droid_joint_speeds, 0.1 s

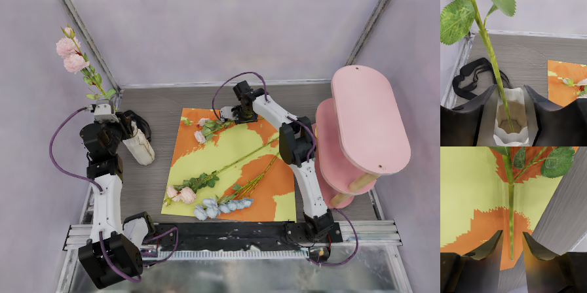R joints 26 139 121 -52 3 -75, 505 -104 44, 32 10 -94, 93 16 33, 24. L joints 19 55 43 3 17 0, 346 369 271, 99 3 -17, 3 -100 4, 30. Camera -156 13 955, 49 2 -87, -1 -100 -3

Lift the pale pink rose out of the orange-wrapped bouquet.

[-0.01, 0.05, -0.01, 0.06, 0.00, -0.01, 0.72, 0.00, 0.00, 0.00, 0.00, 0.00, 0.00, 0.65]
